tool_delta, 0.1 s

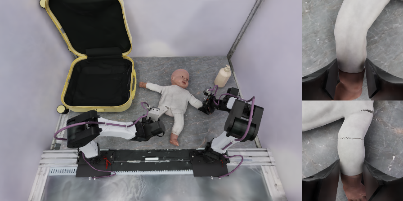R 300 903 483, -68 56 48, 60 4 80, 40. L -14 908 354, 18 69 70, 96 2 -27, 44. Camera 937, -1 86 50, 100 1 0

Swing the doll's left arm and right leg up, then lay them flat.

R491506506498501495487 L498501503500504497485
